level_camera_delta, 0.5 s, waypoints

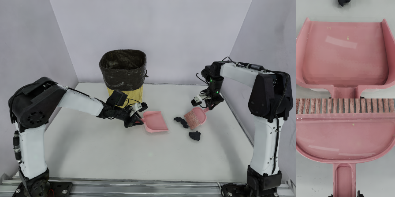R 354 541 566, 12 99 0, -18 2 98, 21. L -28 589 498, 75 63 20, 25 1 -97, 26. Camera 655, 1 65 76, 100 -2 0

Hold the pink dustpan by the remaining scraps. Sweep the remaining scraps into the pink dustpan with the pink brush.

R500497500501500500479 L528513501497507501474
